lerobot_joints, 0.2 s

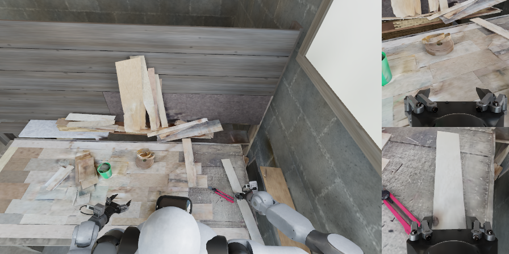R joints -117 -5 52 116 91 -25 11, 422 -343 19, 50 15 -85, 29 -96 0, 64. L joints 121 -70 -72 -136 -26 29 29, 298 341 93, 79 -20 -59, -26 -96 -2, 90. Camera -107 -40 1199, 67 3 -74, 8 -100 3
{"right_j1.pos": -116.7, "right_j2.pos": -4.8, "right_j3.pos": 52.4, "right_j4.pos": 116.3, "right_j5.pos": 91.4, "right_j6.pos": -25.4, "right_j7.pos": 11.3, "right_grip.pos": 72, "left_j1.pos": 120.9, "left_j2.pos": -70.5, "left_j3.pos": -72.0, "left_j4.pos": -135.8, "left_j5.pos": -25.9, "left_j6.pos": 29.1, "left_j7.pos": 28.8, "left_grip.pos": 100}

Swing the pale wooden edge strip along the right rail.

{"right_j1.pos": -116.5, "right_j2.pos": -4.5, "right_j3.pos": 52.4, "right_j4.pos": 116.5, "right_j5.pos": 91.2, "right_j6.pos": -25.4, "right_j7.pos": 11.2, "right_grip.pos": 56, "left_j1.pos": 120.9, "left_j2.pos": -70.5, "left_j3.pos": -72.0, "left_j4.pos": -135.8, "left_j5.pos": -25.9, "left_j6.pos": 29.1, "left_j7.pos": 28.8, "left_grip.pos": 100}
